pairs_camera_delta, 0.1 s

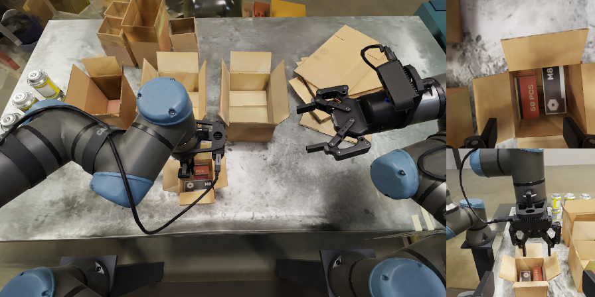R 158 -39 462, -94 21 27, -7 -90 43, 87. L -84 32 623, 3 35 94, -2 94 -35, 69. Camera 749, 1 -43 -90

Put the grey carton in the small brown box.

R: position x=+0 y=+0 z=+0 rotation rx=+0.0 ry=+0.0 rz=+0.0 grip=+1 | L: position x=-17 y=-58 z=-9 rotation rx=-5.3 ry=-0.2 rz=+4.8 grip=+1
